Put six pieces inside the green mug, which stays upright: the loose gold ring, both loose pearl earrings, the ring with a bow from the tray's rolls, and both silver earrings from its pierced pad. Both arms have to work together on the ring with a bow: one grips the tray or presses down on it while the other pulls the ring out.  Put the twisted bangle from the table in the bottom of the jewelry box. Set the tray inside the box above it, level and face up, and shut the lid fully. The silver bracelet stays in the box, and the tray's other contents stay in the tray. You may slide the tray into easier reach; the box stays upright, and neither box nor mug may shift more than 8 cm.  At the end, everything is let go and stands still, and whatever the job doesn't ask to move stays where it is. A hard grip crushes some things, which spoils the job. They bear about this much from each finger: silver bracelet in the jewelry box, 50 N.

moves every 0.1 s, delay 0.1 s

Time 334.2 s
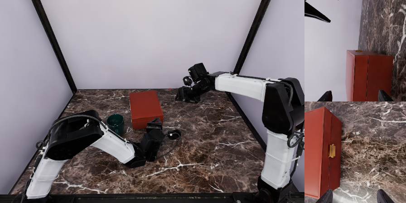C540 R537629406459580543591538517060 L508640374517517597510598481059

L483483502502494499500
L483484502502494500500
L485484502502494499500
L490489503502496499500
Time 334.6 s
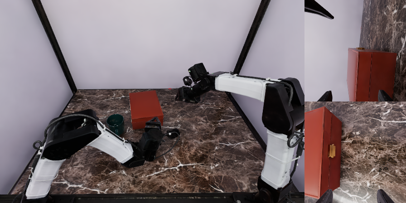C540 R537629406459580543591538517060 L506637374515516598511598482059

L493497503501497501500
L496504502
L499504501
L501504500
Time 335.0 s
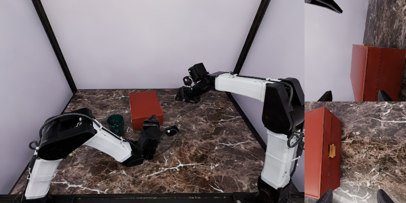C540 R537629406459580543591538517060 L504635374512515598512598484059

L501504500
L501504500
L501504500
L501503500
